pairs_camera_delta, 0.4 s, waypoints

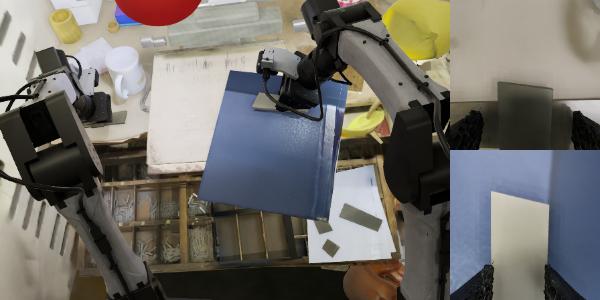R 119 -102 843, -41 39 83, 20 -85 49, 37. L -310 -81 1000, 4 12 99, 99 -12 -3, 61. Camera 816, -8 -51 -86

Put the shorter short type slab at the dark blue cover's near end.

R: position x=+3 y=+2 z=+2 rotation rx=-0.5 ry=+0.0 rz=+0.2 grip=-37 | L: position x=+0 y=+0 z=+0 rotation rx=+0.0 ry=-0.1 rz=+0.0 grip=-1
